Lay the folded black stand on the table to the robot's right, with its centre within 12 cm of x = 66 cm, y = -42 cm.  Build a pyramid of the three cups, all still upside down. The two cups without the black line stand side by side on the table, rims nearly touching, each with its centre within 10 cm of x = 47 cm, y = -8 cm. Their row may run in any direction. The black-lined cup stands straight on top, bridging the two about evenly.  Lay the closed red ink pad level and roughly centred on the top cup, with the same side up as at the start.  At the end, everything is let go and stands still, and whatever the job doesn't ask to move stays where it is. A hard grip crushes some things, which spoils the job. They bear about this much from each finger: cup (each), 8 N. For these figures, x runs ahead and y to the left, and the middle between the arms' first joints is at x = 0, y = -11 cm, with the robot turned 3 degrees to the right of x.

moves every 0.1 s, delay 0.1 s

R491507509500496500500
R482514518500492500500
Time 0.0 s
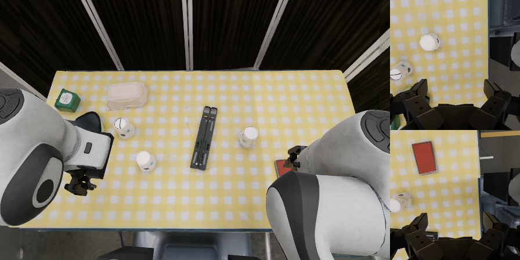C569 R558648267502600496492497400085e548560152 L433647277497600498489497401085e425560161

R466527534500480501500
R453539547499471501500
R445548555498462502500
R442551559497457502500
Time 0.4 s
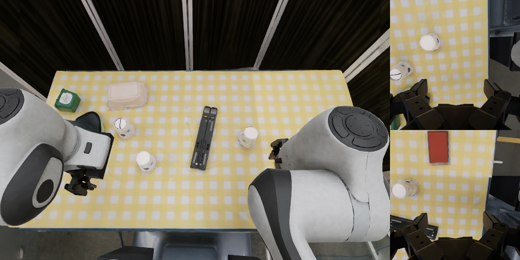C569 R550653275503600501512500401085e550557159 L433647277497600498489497401085e425560161

R443551560497454502500
R445549560497453502500
R446547559497453502500
R447546559497453502500
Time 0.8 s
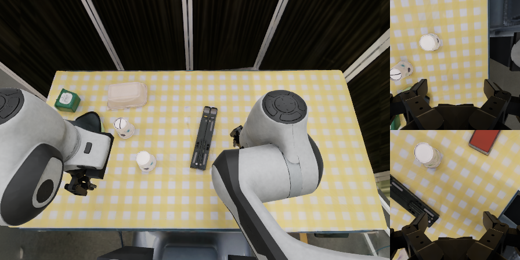C569 R532668293502600501562500421085e550553186 L433647277497600498489497401085e425560161

R445547560498454501500
R443549562498454501500
R447546557499461500500
R452544553499468500500
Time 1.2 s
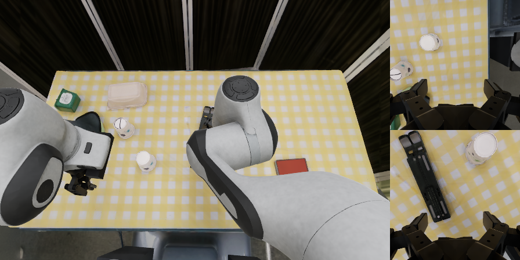C569 R516679308500600501591501458085e545556209 L433647277497600498489497401085e425560161

R465535543499478499500
R475527534499485499500
R486516523500491499500
R494509514500494499500
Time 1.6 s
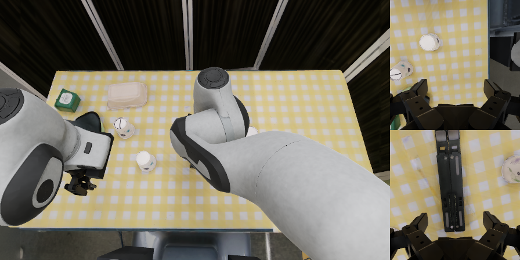C569 R507688318499600499597501475085e541562223 L433647277497600498489497401085e425560161

R498504507501496499500
R500503504
R500503502
R500503502
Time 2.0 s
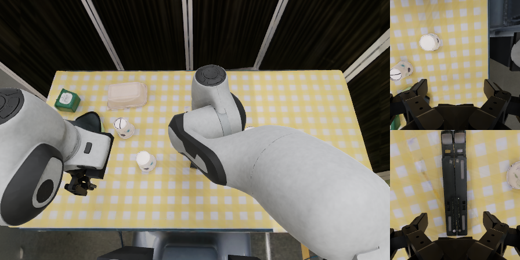C569 R506688320499600500597501477085e541563225 L433647277497600498489497401085e425560161

R500503502
R500503502
R500503502
R500503502
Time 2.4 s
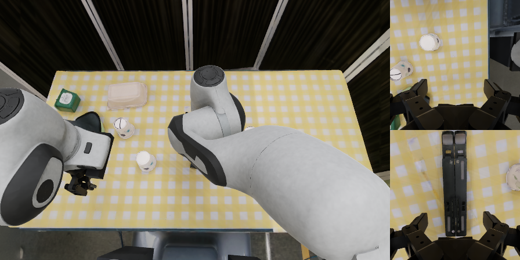C569 R506688320500600500598500478085e541563225 L433647277497600498489497401085e425560161

R500502502
R500501501
hold
hold
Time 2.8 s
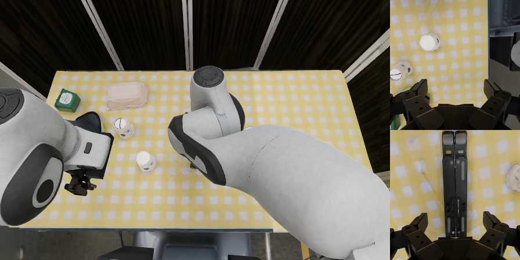C569 R506689320500600500598500478085e541564226 L433647277497600498489497401085e425560161

hold
R502510507
R504521514
R504536516
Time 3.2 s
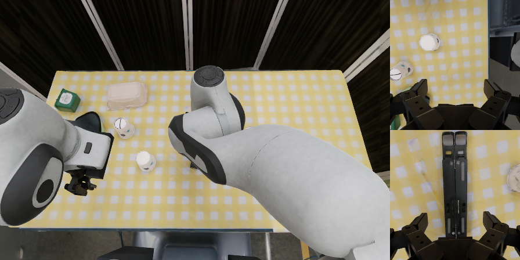C569 R507690321500600501598500478085e540565228 L433647277497600498489497401085e425560161

R504548517
R502552512
R501552508
R501543505
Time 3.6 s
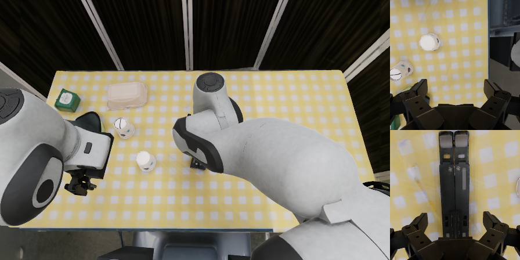C569 R507705325499600500598501478085e539571236 L433647277497600498489497401085e425560161

R501535504
R501524503
R502517503
R502512503
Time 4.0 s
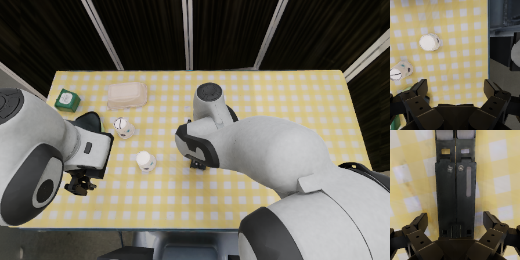C569 R507715325499600500598501479085e538576242 L433647277497600498489497401085e425560161

R502510503
R502506502
R502503502
R503501502
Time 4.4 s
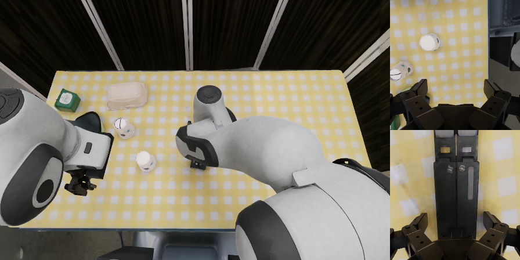C569 R507717325499600500598501479085e538577243 L433647277497600498489497401085e425560161

R503500502
R503500502
R502500501
hold
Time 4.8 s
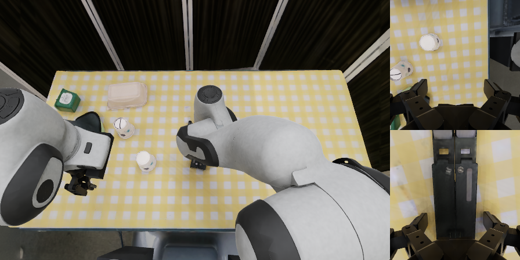C569 R508717326499600500598501478085e538578244 L433647277497600498489497401085e425560161

hold
hold
hold
hold
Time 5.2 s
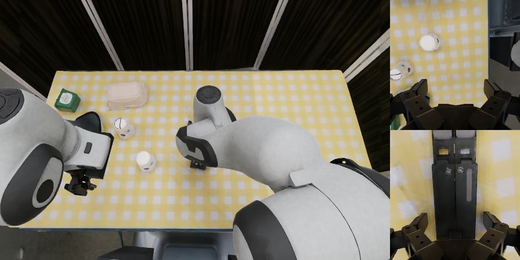C569 R507717325500600500598500478085e537578243 L433647277497600498489497401085e425560161

hold
hold
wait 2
R500500500500500500460
R500500500500500500460
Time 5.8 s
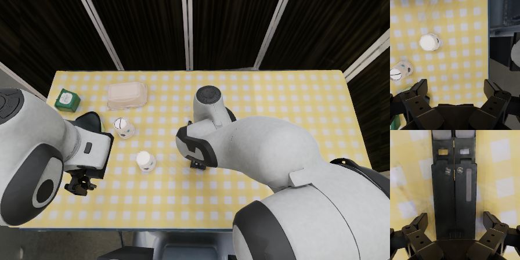C569 R508717325500600500598500478084e537578243 L433647277497600498489497401085e425560161

R500500500500501500460
R500500500499501500460
R500500499499500500460
R500500500499500500460
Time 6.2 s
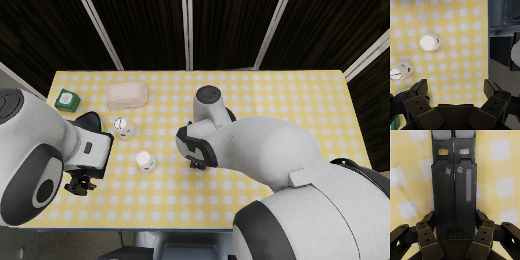C569 R508717326500600500597500477059e537578243 L433647277497600498489497401085e425560161

R500500499499500500460
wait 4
R500484500 L512505505500500499500
R500469499 L524510510500500497500
R503442501 L547519520499499493500
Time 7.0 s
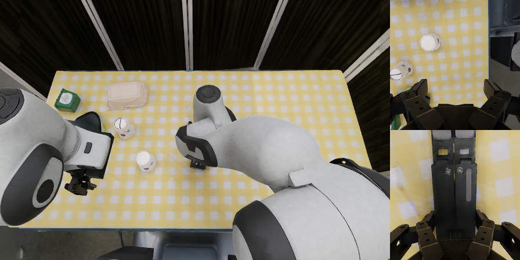C569 R508716326501600499597499477059e538576242 L434647277497600499489499401085e425560162

R506418501 L566529527498498490500
R524413506 L578537533496497487500
R540418509 L583540537495497486500
R562444516 L584540540495497484500
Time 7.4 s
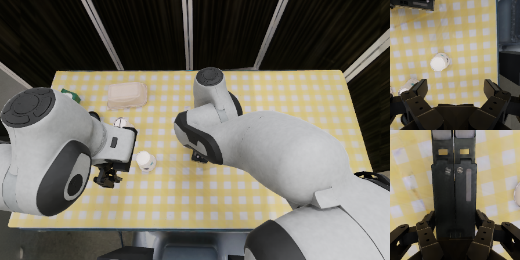C569 R511699329502600499597498477059e540571237 L451653283507600501489502401085e424557169

R576469521 L583540541495497483500
R583488526500495503490 L583539541495497481500
R584498530499490503490 L583539541495497481500
R581500532499484504490 L582538541496499480500
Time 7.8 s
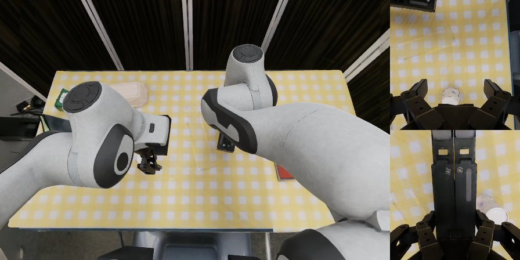C569 R540688337504600500598497480059e549568234 L478664294528596499493501400085e428553192

R578500536499480504490 L582539542497499480500
R575502539499477504490 L582539542498499480500
R575504540499476504490 L582540542498499481500
R567516538500477504490 L583540542499499482500
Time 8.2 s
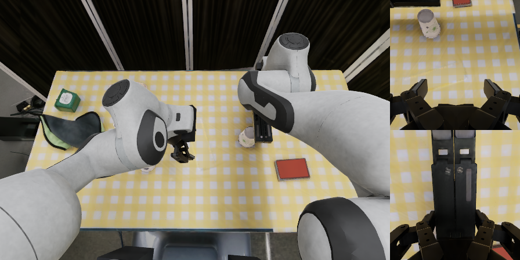C569 R567689346503600499600497502059e558573240 L502673304548588498495500400085e436555213

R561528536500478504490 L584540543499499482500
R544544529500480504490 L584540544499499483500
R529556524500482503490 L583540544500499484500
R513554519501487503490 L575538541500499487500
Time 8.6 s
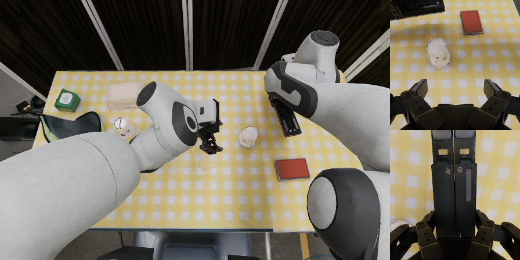C569 R587700352502600498598499521059e566583248 L526682313562578497496500400085e446563231

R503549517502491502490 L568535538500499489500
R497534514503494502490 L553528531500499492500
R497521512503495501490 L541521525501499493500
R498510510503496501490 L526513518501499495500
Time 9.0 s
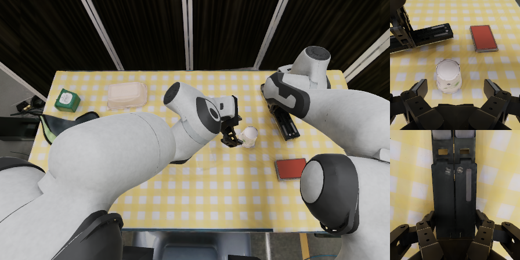C569 R588714354500600497596501526059e569592254 L541689320568573497496499400085e452572243

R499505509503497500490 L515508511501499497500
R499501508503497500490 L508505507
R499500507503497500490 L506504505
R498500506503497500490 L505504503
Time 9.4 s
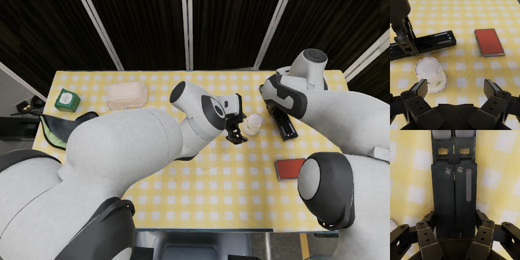C569 R588717355500600497596501527059e569595255 L544691323569572497496499400085e454576246

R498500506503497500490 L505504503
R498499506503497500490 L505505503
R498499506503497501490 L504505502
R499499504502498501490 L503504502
